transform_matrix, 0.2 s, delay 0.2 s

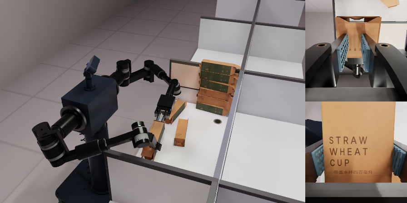R 502 -128 185, -6 51 -86, 99 11 0, 61. L 478 43 235, 11 -97 -22, 99 11 0, 19. Base. Head 23 42. Camera 993 -1204 1304, -34 75 -56, 91 41 0
right matrix: -0.098 0.994 -0.056 0.502 0.850 0.113 0.515 -0.128 0.518 0.003 -0.856 0.185; gripper: 0.061
left matrix: -0.020 0.994 0.109 0.478 0.222 0.111 -0.969 0.043 -0.975 0.005 -0.223 0.235; gripper: 0.019
base: 0.000 0.000 0.000
head: 0.409 0.741

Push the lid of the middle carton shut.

right matrix: -0.101 0.993 -0.053 0.503 0.848 0.114 0.517 -0.126 0.519 0.007 -0.854 0.186; gripper: 0.060
left matrix: -0.020 0.994 0.111 0.480 0.222 0.112 -0.969 0.041 -0.975 0.006 -0.223 0.235; gripper: 0.020
head: 0.408 0.739
